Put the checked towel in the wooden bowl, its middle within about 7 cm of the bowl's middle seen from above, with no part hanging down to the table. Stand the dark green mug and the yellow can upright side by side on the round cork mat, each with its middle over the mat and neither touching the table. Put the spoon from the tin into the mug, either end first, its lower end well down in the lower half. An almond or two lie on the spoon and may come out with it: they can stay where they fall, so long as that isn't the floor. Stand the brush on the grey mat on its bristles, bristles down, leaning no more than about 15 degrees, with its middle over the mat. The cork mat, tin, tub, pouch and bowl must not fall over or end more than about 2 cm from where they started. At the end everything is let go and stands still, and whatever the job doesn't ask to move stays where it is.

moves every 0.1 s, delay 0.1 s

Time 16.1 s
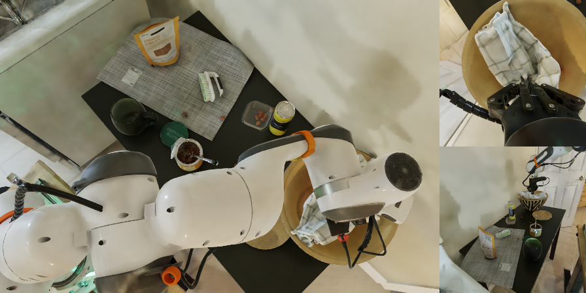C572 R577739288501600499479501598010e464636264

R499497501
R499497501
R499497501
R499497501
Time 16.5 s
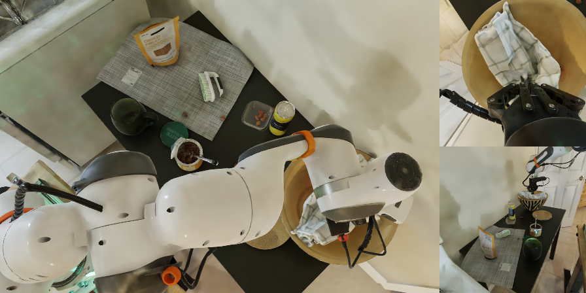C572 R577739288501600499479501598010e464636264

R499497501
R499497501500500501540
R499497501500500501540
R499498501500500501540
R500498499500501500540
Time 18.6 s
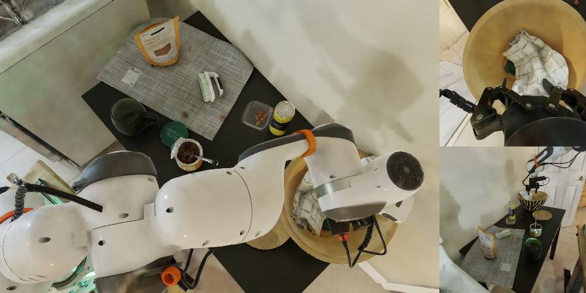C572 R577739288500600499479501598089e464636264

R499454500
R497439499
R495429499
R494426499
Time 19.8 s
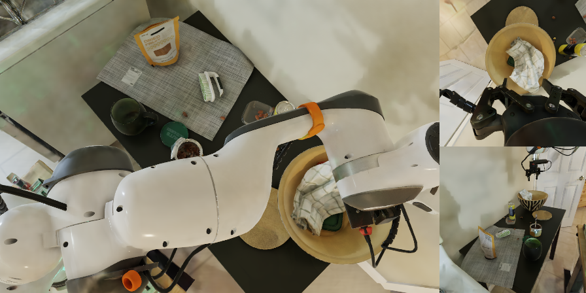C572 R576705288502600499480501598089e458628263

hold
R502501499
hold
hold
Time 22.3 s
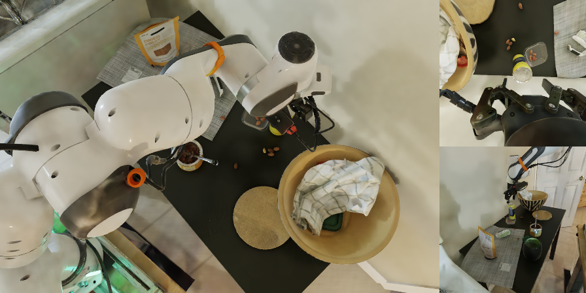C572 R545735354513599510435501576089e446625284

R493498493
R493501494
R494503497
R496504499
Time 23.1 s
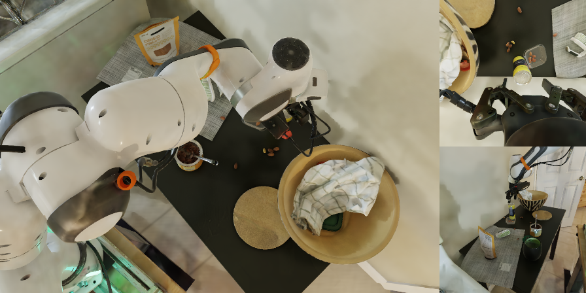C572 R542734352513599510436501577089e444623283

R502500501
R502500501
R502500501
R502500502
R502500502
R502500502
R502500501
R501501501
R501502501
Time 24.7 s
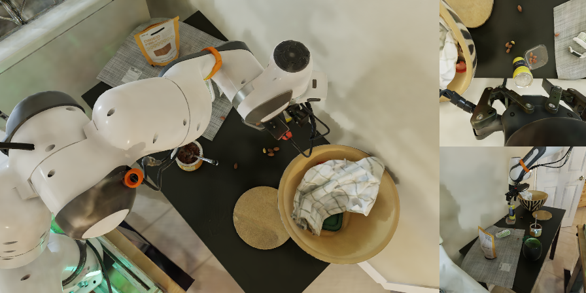C572 R543740353512599510436500577089e447625284

R506517505
R505514504
R505511504
R504509503
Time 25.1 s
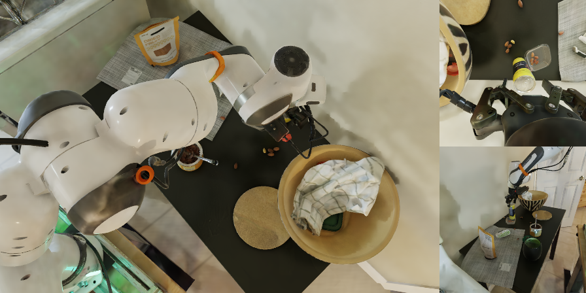C572 R544745354512599510436500577089e449628286

R504508503
R504508502
R504508502
R504506502
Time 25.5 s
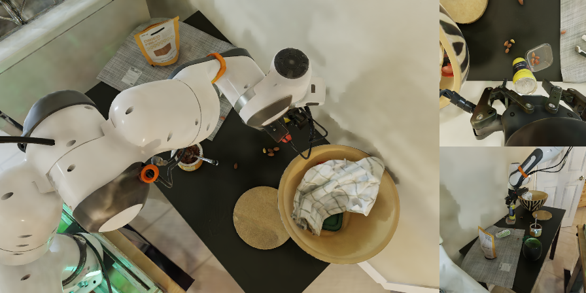C572 R544747354512599510436500577089e450629286

R504504502
R503501501
R503500501
R502499501
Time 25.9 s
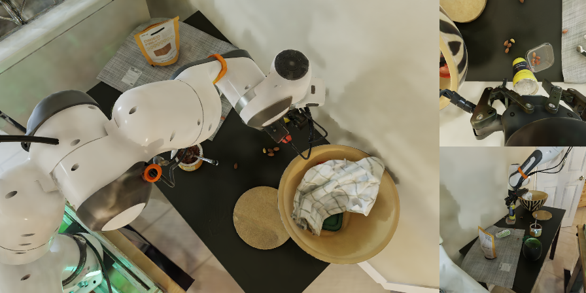C572 R545748354512599510436500577089e450630287

R502499501
hold
hold
hold
hold
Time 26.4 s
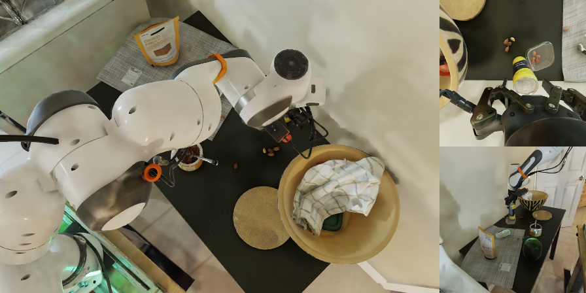C572 R545748355513599511436500577089e450630287

hold
hold
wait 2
R499501499500499500460
R499501499500500500460
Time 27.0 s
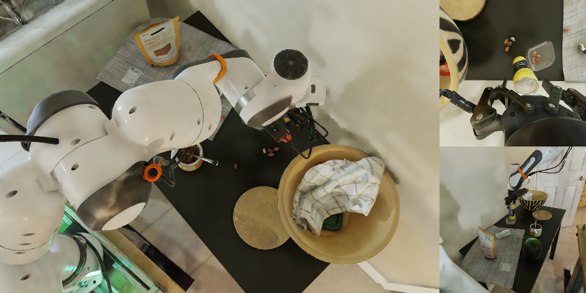C572 R545748355513599510436501577088e450630287

R499501499501500500460
R499500499501500500460
R499500499500500500460
R499500499500500501460
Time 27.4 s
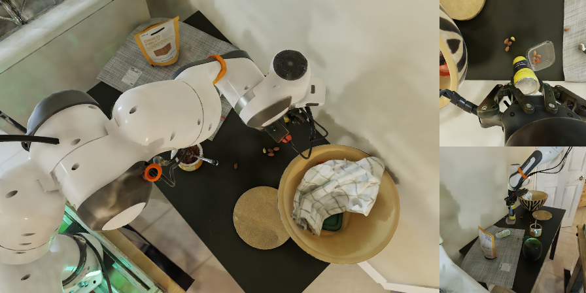C572 R545748355514598511436501577058e450630287

R499499499500500501460
R499500499500500501460
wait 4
R499484499
R498468500
R498453501
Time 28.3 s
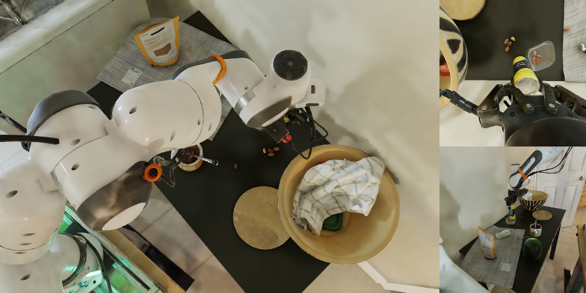C572 R545748354513599510436501577058e450629287

R498439504
R499447505
R498461505
R498478504
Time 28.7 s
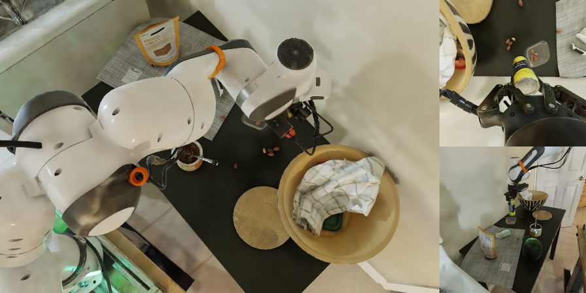C572 R545736354513599510436501577058e447626285

R498488504
R499491505
R499491505
R499491505
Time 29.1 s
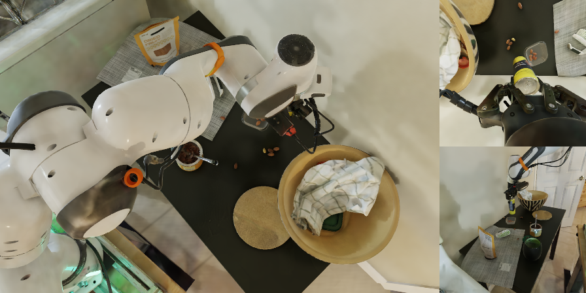C572 R545735354513599510436501577058e446625284

R500492504
R500493502
R500495501
R500498500
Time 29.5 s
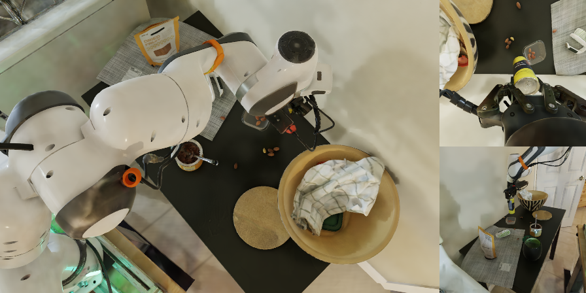C572 R545733355513599511436500577058e446625284

hold
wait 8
R494502487500502500490
R487502474500504500490
R480501462500507499490
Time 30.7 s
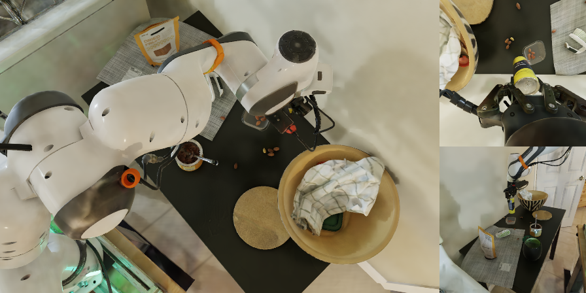C572 R544733354512599510436500577058e445624283

R475498455501509498490
R472495452501509498490
R469494450501509498490
R469494450501509498490
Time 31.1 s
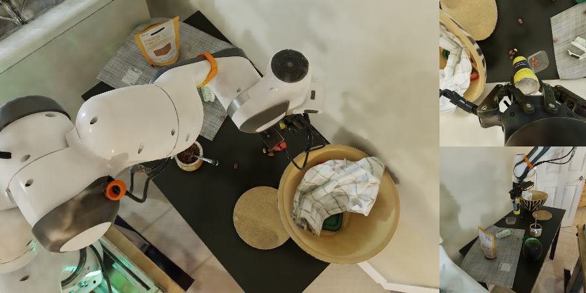C572 R538734341512599509443499582058e440618278

R469494450501510497490
R477494464501507497490
R478494465501507497490
R478494463501508497490
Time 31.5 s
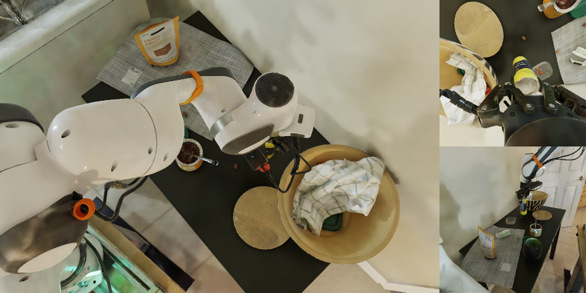C572 R532734329512599507449500586058e433613273

R478495458501509497490
R483495466501507497490
R483494464501507497490
R482494462501507496490
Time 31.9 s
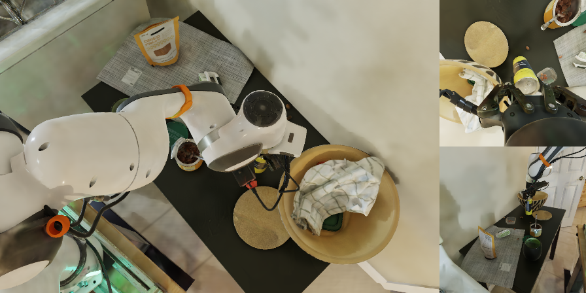C572 R527734319512599506456500590058e428610269

R481495457501508496490
R484495467501506496490
R486494464501506496490
R488494462501507496490
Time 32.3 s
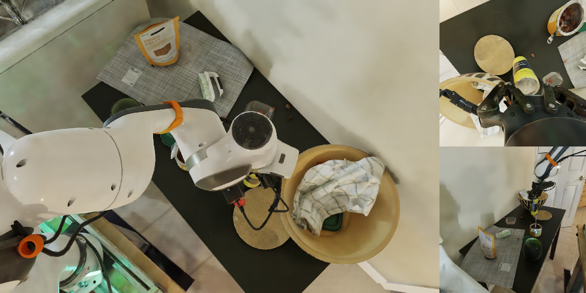C572 R522735308513599505462500592058e423607264

R489494455501508496490
R493495450501509497490
R497495448501509496490
R501496449500509496490
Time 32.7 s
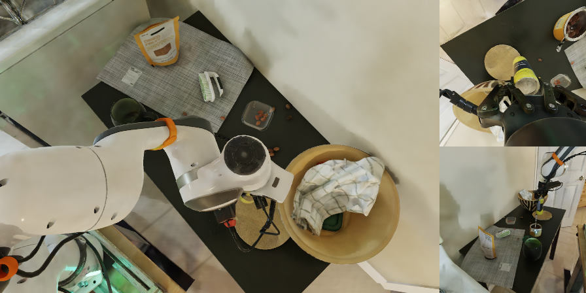C572 R520735297513599505470499595058e419606261

R506497451500508496490
R510497452500507496490
R513498452500507496490
R511497466500504496490
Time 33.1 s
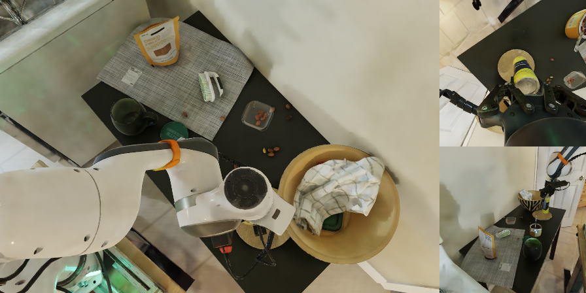C572 R521735282514599504480499598058e417605258

R512504471500503497490
R513509477500502497490
R515514479500502497490
R514513483500501497490
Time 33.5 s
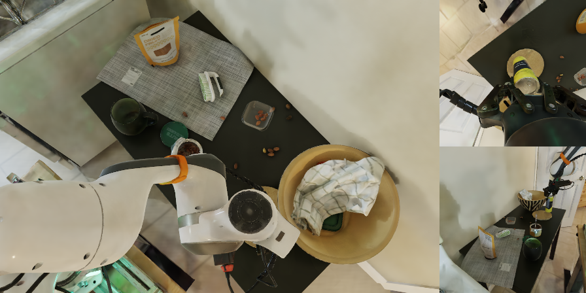C572 R524736272515599503486499599058e419606257

R513516489
R512515495
R512515498499499497490
R511513499499499497490
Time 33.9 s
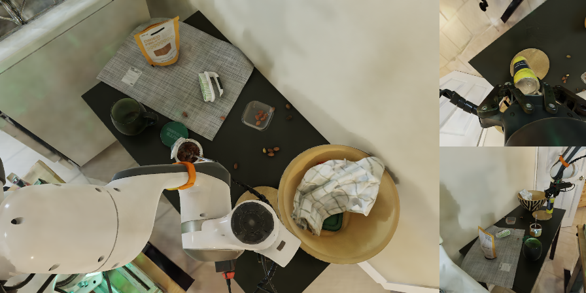C572 R525741269515599503487499599058e422607257

R511511500499499497490
R510510501500499497490
R510509501500499497490
R510509501500498497490
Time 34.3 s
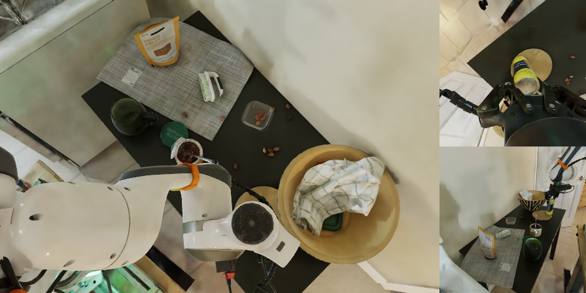C572 R525744269515599502488500599058e425607258

R510507502500498497490
R509504502500498497490
R509502502500498497490
R509500502500498497490
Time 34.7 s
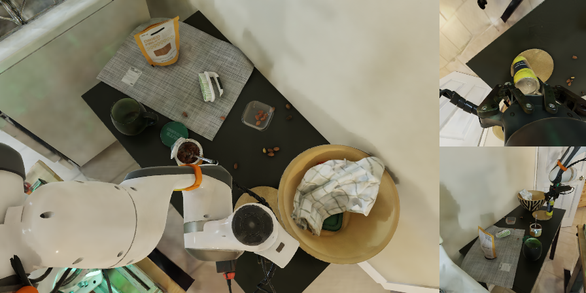C572 R525746269515599502488500599058e427608259

R509500502500498497490
R509500502500498497490
R508500502
R505500502
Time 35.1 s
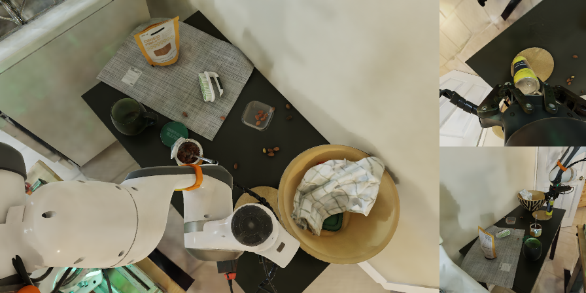C572 R527746269517599503486500599058e427608259

R503500501
hold
hold
R500500500500501500521
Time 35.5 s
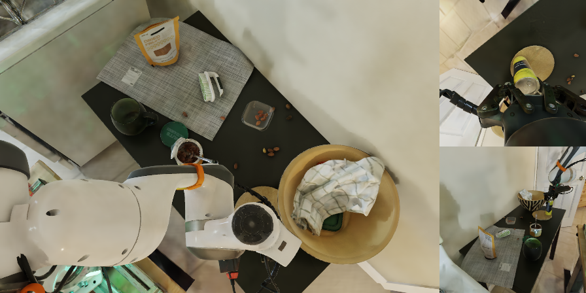C572 R527746269517598503486500599058e428608259

R500500500500501500521
R500500500500501500521
R498501499500501501513
R496502499
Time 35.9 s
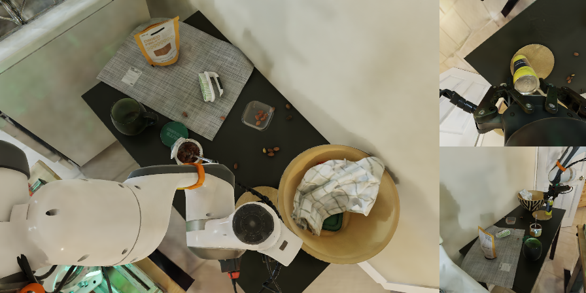C572 R529745270518598503485500599079e428608259

R496503499
R496503499
R496503499
R496503499
R496502499
R496501500
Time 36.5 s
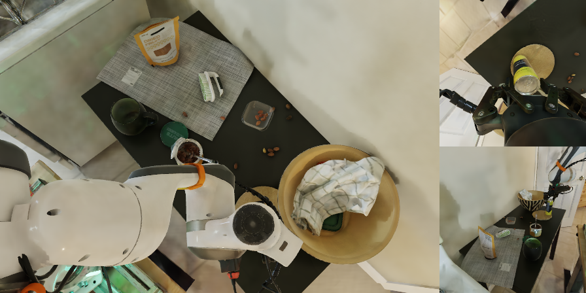C572 R528746269517598503486500599079e428609259

R497500500
R498484500
R499469500
R500454500
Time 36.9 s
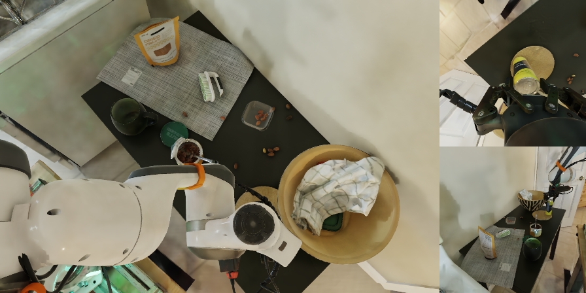C572 R527745269516599503487499599079e426608259

R501443499
R500454498
R499469498
R499485497
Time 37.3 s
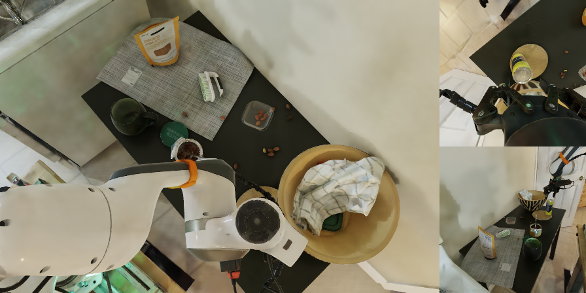C572 R528732270516599504487498599079e420606256

R500495497
R500498497
R500498497
R500498497
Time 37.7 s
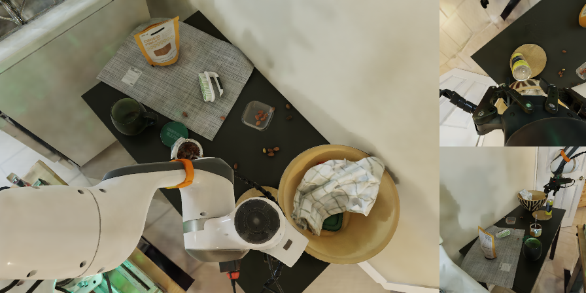C572 R527732270516599503487499599079e418605256

R500498498
R500498498
R500498499
R500498499
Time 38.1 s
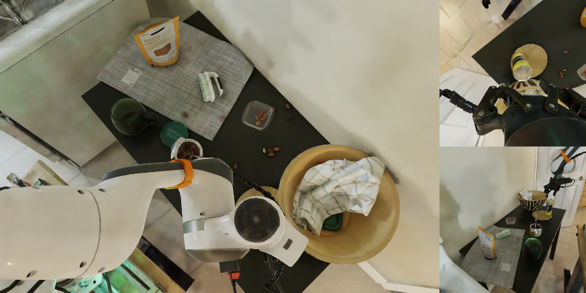C572 R527732269517599502486500599079e418605256

R500498499
hold
R496500511500496500500e498500501
R485503544500486502500e497500505
R464507591500471504500e494499512
